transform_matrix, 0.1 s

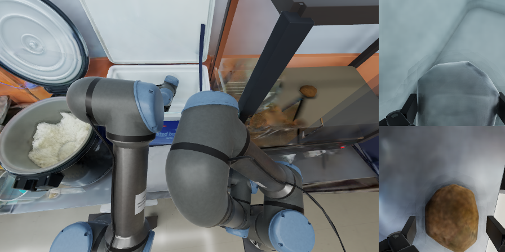R 208 -183 22, 5 -20 -98, -97 -26 0, 83. L 544 155 65, -41 37 -83, 83 54 -17, 87. Camera 71 -1 942, 47 -5 -88, -5 -100 3
right matrix: 0.256 -0.965 0.055 0.208 -0.944 -0.261 -0.201 -0.183 0.208 -0.001 -0.978 0.022; gripper: 0.083
left matrix: -0.384 0.827 -0.410 0.544 0.757 0.537 0.373 0.155 0.528 -0.167 -0.833 0.065; gripper: 0.087

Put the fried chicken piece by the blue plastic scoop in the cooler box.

right matrix: 0.254 -0.966 0.056 0.207 -0.944 -0.260 -0.201 -0.182 0.209 -0.002 -0.978 0.038
left matrix: -0.385 0.827 -0.410 0.544 0.757 0.537 0.372 0.155 0.528 -0.167 -0.833 0.065
